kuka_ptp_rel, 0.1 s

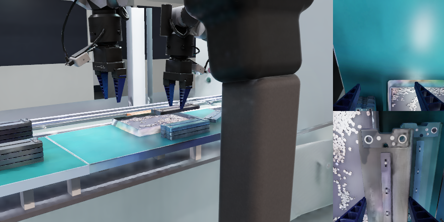R joints -44 -15 51 -110 -39 109 77, 243 14 88, 0 0 -100, -100 1 0, 53. L joints -54 83 -63 -130 76 71 -64, 261 244 135, 0 -1 -100, 100 0 0, 71. Camera -598 707 298, 77 -60 -21, -61 -79 0

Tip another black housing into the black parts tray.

R: PTP_REL {A1 -0.05, A2 -1.32, A3 3.10, A4 -1.21, A5 0.03, A6 -1.91, A7 2.66}
R: GRIP(40.0)
L: GRIP(71.8)
